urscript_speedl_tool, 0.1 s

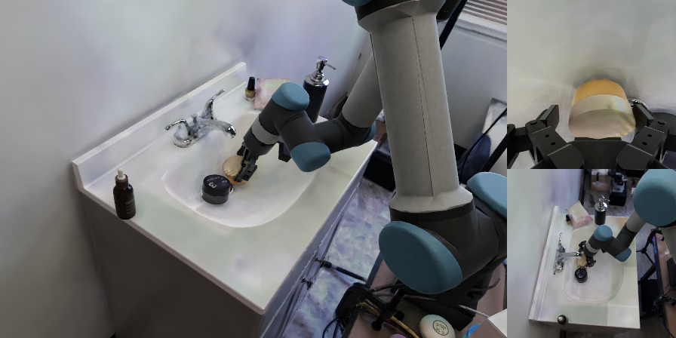R 49 694 763, -32 93 17, -5 16 -99, 85. Camera 603, 9 67 73, 99 -13 0

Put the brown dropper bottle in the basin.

speedl(in_tool([-0.005, 0.007, -0.112, 0.00, 0.00, 0.00]), a=5)
rq_move(0)
